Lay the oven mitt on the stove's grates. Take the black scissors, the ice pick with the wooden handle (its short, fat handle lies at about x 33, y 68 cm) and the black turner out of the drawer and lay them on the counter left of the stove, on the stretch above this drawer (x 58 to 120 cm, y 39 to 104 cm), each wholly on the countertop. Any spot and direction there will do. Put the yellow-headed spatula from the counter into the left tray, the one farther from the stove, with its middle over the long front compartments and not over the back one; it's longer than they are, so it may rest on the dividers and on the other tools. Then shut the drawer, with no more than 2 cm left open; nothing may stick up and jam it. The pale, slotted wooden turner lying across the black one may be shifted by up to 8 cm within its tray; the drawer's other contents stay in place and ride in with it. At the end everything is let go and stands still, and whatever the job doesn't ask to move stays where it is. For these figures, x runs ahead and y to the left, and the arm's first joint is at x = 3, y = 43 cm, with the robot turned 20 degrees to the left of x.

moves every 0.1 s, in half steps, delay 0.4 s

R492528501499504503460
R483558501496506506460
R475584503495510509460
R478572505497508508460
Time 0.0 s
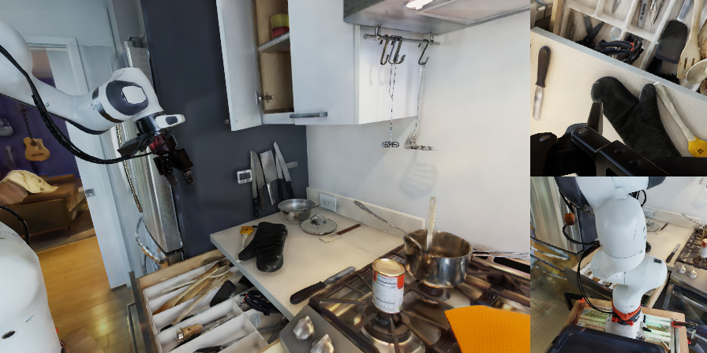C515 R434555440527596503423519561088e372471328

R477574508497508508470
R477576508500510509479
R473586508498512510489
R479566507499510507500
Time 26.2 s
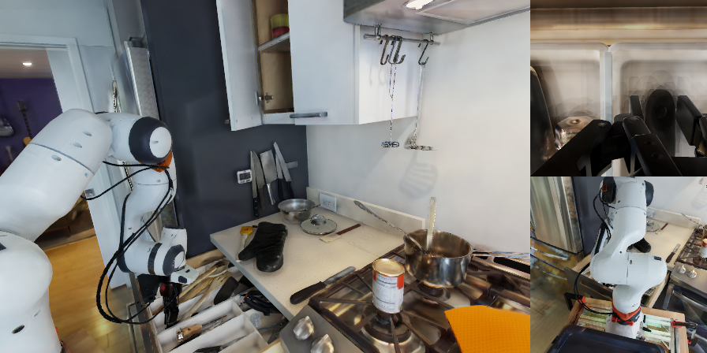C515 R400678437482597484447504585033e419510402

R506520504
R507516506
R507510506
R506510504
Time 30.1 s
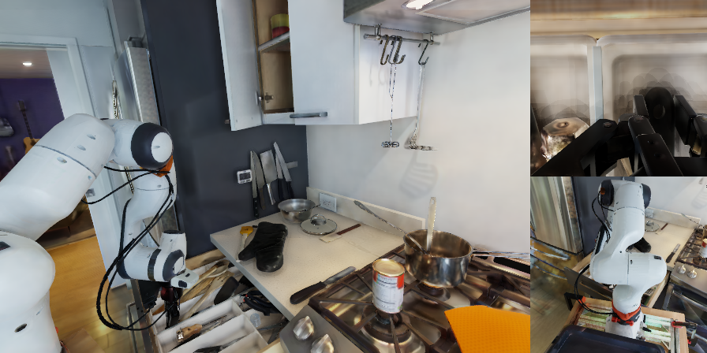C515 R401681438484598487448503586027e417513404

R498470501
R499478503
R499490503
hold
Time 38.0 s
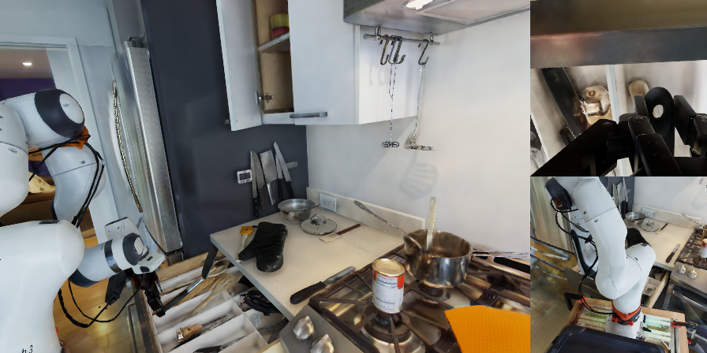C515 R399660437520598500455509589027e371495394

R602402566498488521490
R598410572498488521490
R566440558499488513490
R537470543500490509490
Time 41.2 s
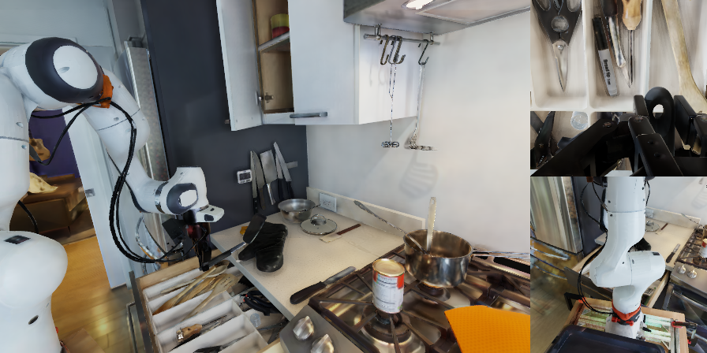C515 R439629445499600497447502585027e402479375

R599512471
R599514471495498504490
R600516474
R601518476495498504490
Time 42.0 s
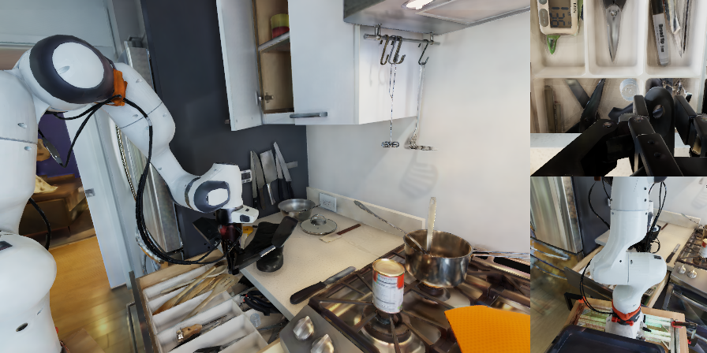C515 R466627435494600495447501585027e411481374

R597530506493496508490
R598536513492496510490
R587536518493498508490
R576550518494498507490
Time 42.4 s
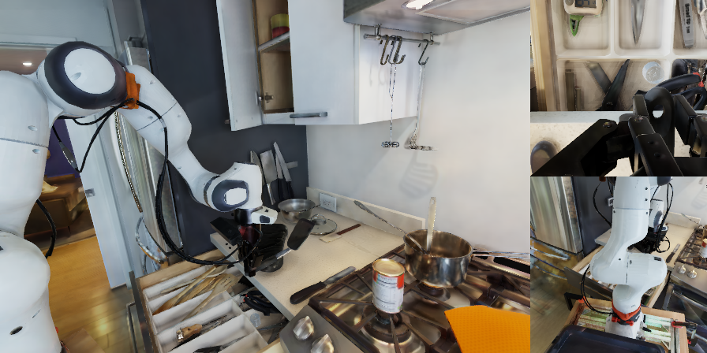C515 R479627431492599494447501585027e417484376

R563558518494498505490
R550560514495498504490
R539554513495498504490
R529550511
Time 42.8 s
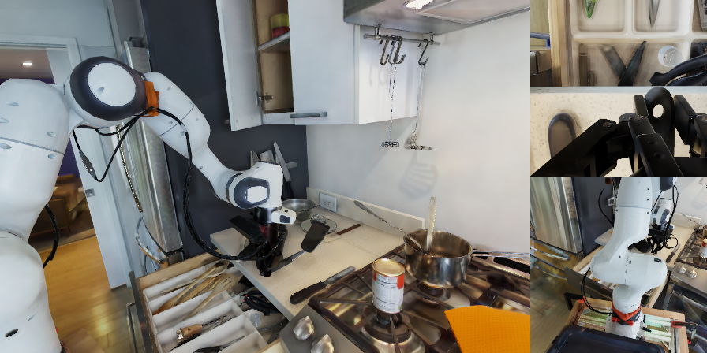C515 R491629431487599491447501585027e424490380

R520544511
R515542509
R512538508
R511538506
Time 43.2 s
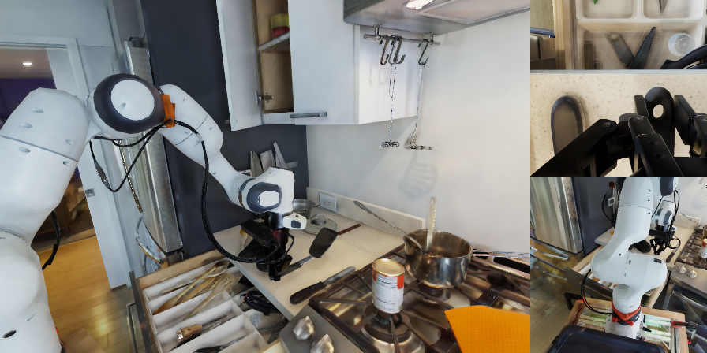C515 R497634433485598489447502585027e429497384

R513538505
R513538505
R513532505
R513528505
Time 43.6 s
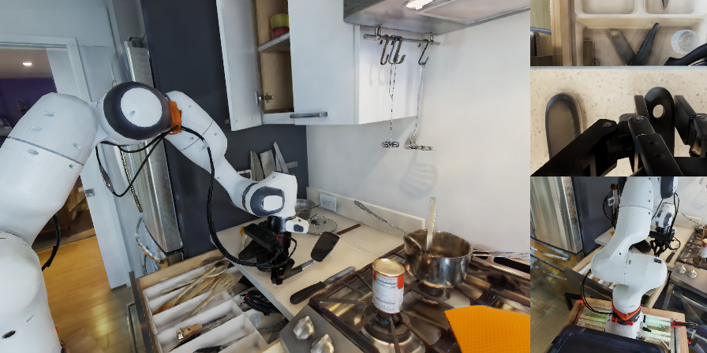C515 R498638433485598488446502584027e431500386

R511522506
R511520506
R511520504
R511520504
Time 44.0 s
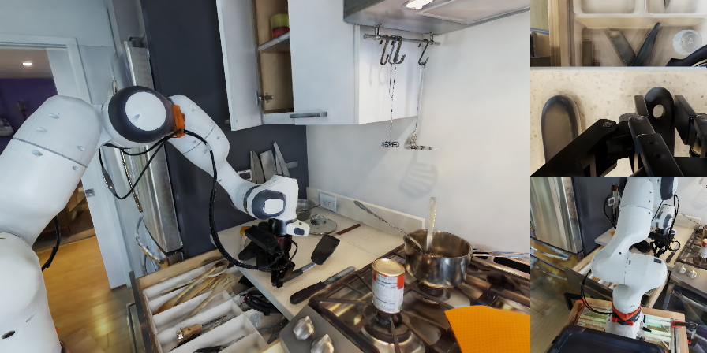C515 R498640433484598488446502584027e432501386

R511518504
R508514503
R506508504
R503502503
hold
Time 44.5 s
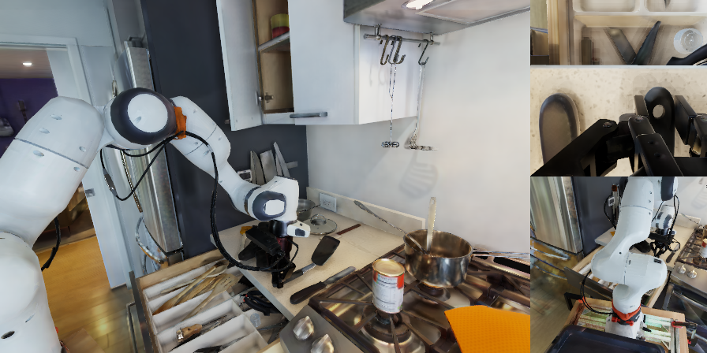C515 R498642433484598488446502584027e432502387

hold
hold
R497498497
R497498497
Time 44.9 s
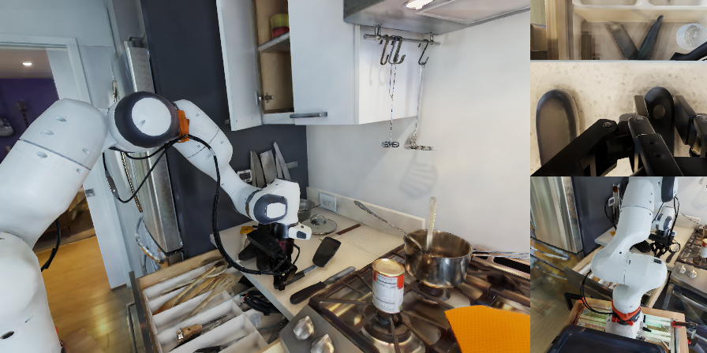C515 R500643434485598488446502584027e433504387

R497498497
R497498497
R497498497
R497498497
R497498497500500500514
R497498497500500500514
R497498497500500500514
R497498497500500500506
R497498497
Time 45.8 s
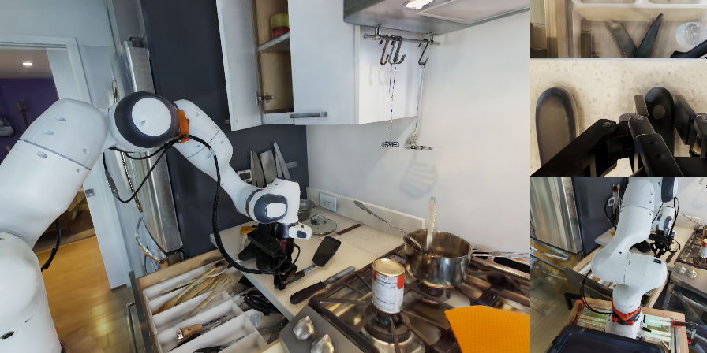C515 R500643434485598488446502584027e433504387

R497498497
R497498497
R497498497
hold
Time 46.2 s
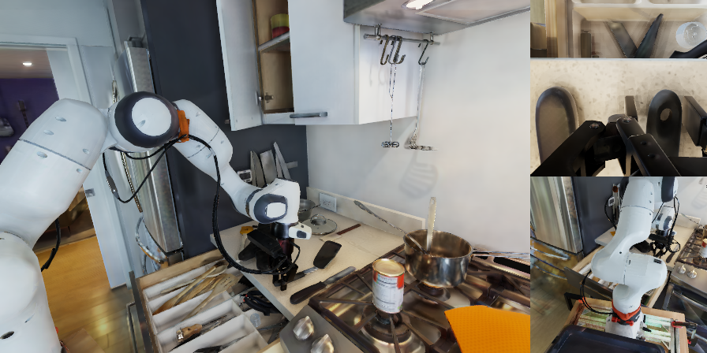C515 R500643434485598488446502584041e433504387

hold
hold
R500456515504486498500
R501412530509474496500
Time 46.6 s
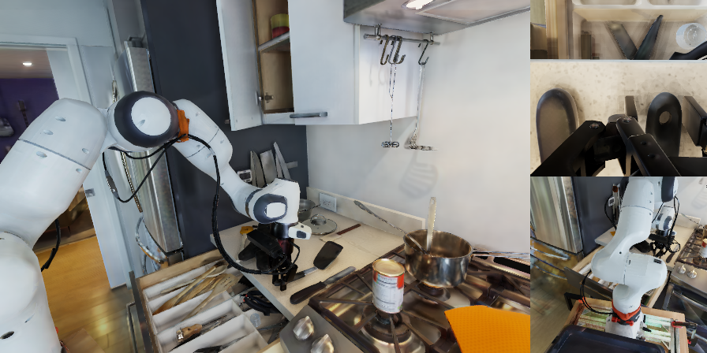C515 R499643434485598488446502584041e433504387

R486386561511464495500
R466376581510458493500
R450402584506462495500
R444432580503466497500
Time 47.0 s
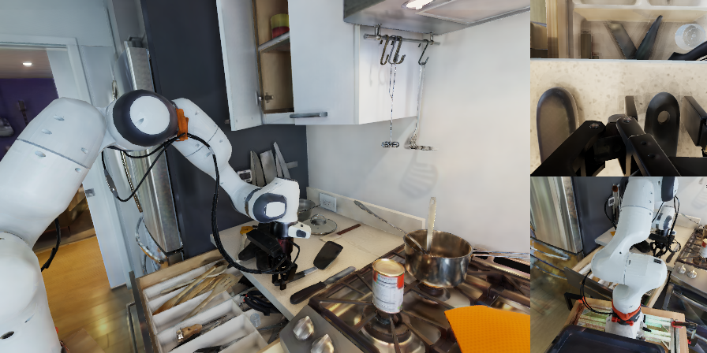C515 R500641435485598489444501583041e432502386

R447460572501470497500
R466482546499478498500
R474492549499478498500
R481494559501476497500
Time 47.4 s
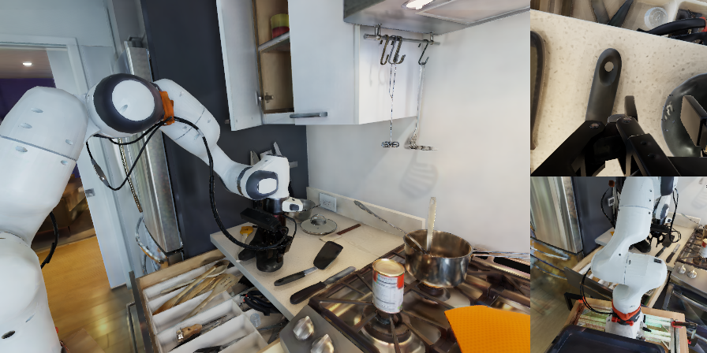C515 R496624448491599496429497571041e427495383

R479492575502474495500
R487494568500480496500
R486500576502480495500
R489508582502478495500
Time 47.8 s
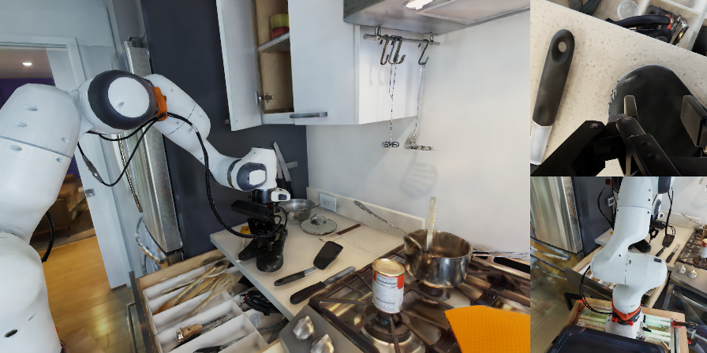C515 R488620458492600497421495562041e424493384

R487514593502474495500
R496518579501480493500
R494520584501480493500
R494520588501478493500
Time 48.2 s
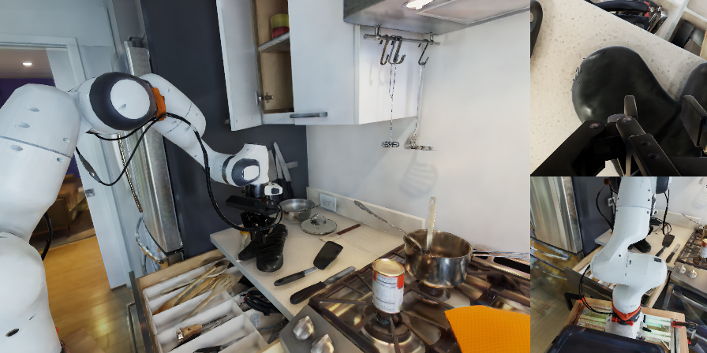C515 R483617467493600500415494553041e422493385

R491518601504476494500
R497518585502480495500
R496520588502480495500
R492520589502478495500
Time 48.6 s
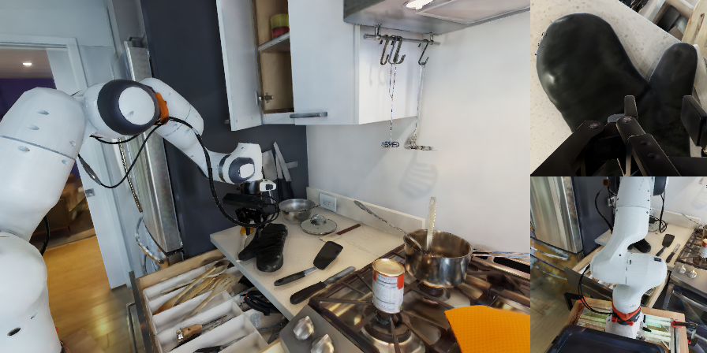C515 R479617477494600502410494543041e422496388

R488520600504476494500
R491520583502480495500
R490520586501480493500
R489520588501478493500
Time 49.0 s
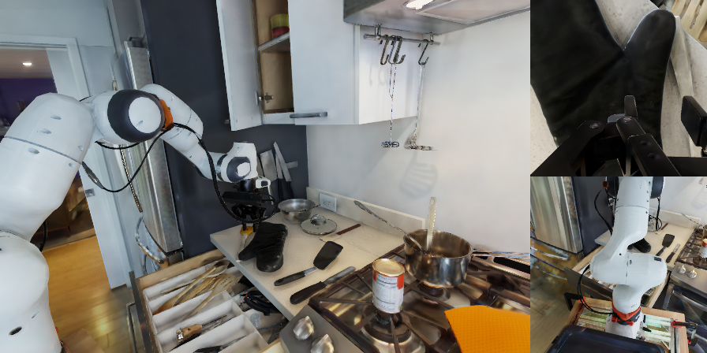C515 R475617489496600505406494534041e422500392

R487520593502476495500
R491520581500480496500
R492522574498482496500
R497522565498486496500
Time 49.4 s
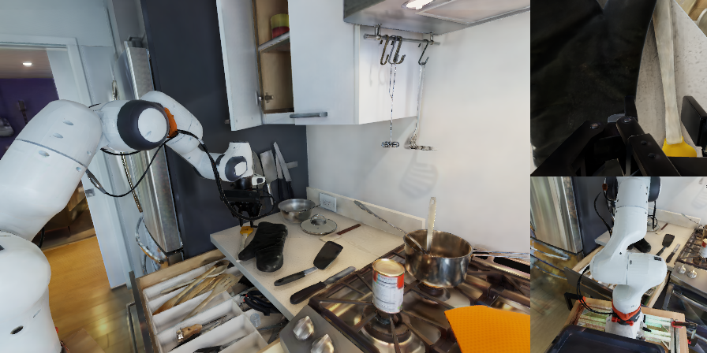C515 R471617500497600508403495523041e421505396

R498520558498486496500
R499520551496488495500
R500520544496490495500
R502520539496492495500
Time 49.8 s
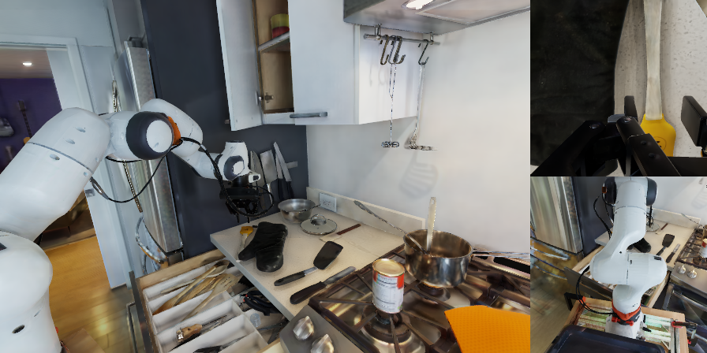C515 R467617511498599511401496514041e421510400

R502520534497492497500
R502520530497492497500
R503520527497494497500
R503520525497494497500
